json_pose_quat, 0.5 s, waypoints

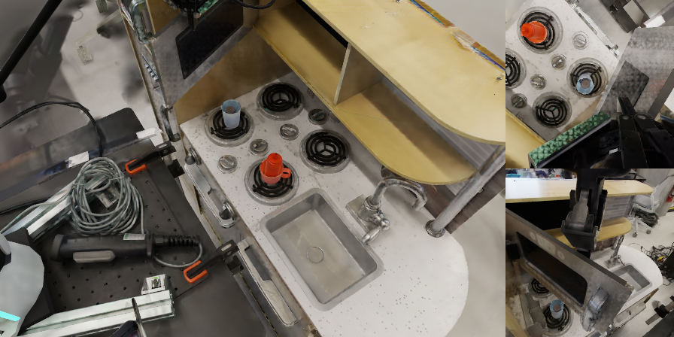R 476 211 396, -5 -2 -100, -77 64 3, 0. Camera 266 -373 883, 26 46 -85, 87 -50 0
{"arm": {"position": [0.476, 0.211, 0.396], "rotation": [0.027, 0.426, -0.905, -0.003], "gripper": 0.000}}

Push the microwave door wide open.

{"arm": {"position": [0.469, 0.221, 0.396], "rotation": [0.022, 0.467, -0.884, 0.011]}}
